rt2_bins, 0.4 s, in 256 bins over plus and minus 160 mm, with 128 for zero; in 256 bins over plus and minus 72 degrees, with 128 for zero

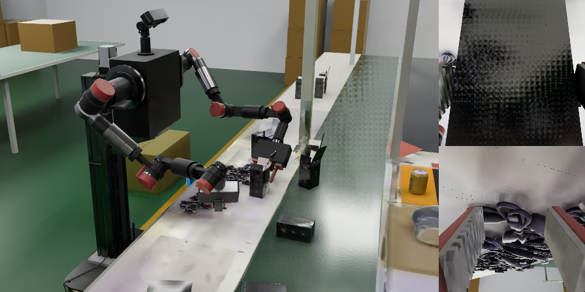R 381 -212 30, -24 59 -77, -92 -38 0, 35. L 488 18 63, -12 -75 -65, 99 -15 -1, 68. Camera 943 -1741 856, -32 88 -34, 94 34 0

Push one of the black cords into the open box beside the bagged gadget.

0 126 134 120 128 128 128 157 126 119 119 128 128 128 17
